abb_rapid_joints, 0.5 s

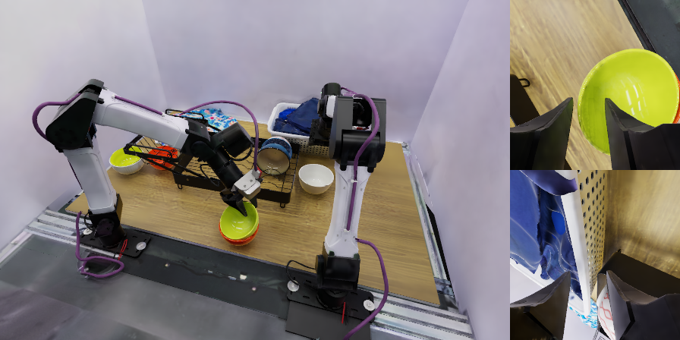R joints 9 116 94 -33 4 96, 519 -195 110, 56 3 -83, -83 -2 -56, 40. L joints -59 94 62 -25 33 54, 144 -62 93, -22 -67 -71, -86 48 -19, 35. Camera -330 -207 652, 74 20 -65, 27 -96 0
T_ROB_R: MoveAbsJ [9.1,116.4,93.8,-32.9,4.1,96.0], vmax, fine, tool0;
T_ROB_R: g_MoveTo 40.3;
T_ROB_L: MoveAbsJ [-59.0,94.0,62.1,-24.8,32.6,54.4], vmax, fine, tool0;
T_ROB_L: g_MoveTo 35.5;

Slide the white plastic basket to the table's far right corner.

T_ROB_R: MoveAbsJ [8.7,119.2,95.4,-31.7,4.1,95.6], vmax, fine, tool0;
T_ROB_R: g_MoveTo 41.6;
T_ROB_L: MoveAbsJ [-59.1,94.4,61.7,-22.2,32.7,54.2], vmax, fine, tool0;
T_ROB_L: g_MoveTo 35.6;
